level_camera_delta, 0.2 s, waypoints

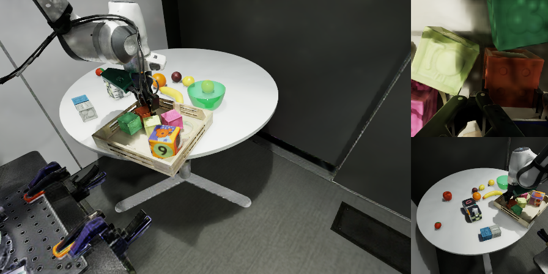R -213 436 629, 0 100 1, -71 -1 70, 48. Camera 480, -1 67 75, 100 2 0

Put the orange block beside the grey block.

R498447496499499501461
